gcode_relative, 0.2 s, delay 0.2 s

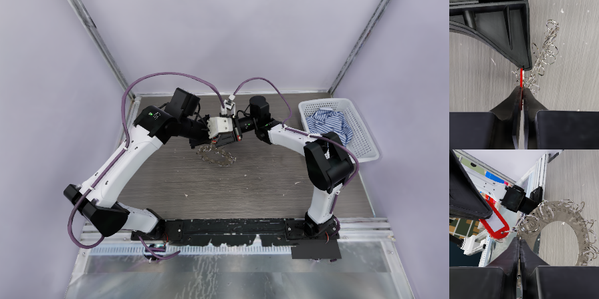R 278 54 221, -30 95 -4, 56 14 -82, 2. L 260 80 269, 24 -60 -76, -97 -11 -23, 3. Camera -112 15 856, 49 2 -87, 0 -100 -3

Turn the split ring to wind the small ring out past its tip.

T1 G91 G1 X0.0 Y0.0 Z0.0 A0.0 B0.0 C0.0 S0.0
T2 G91 G1 X-4.7 Y-1.3 Z4.3 A0.8 B-0.5 C-0.5 S0.0
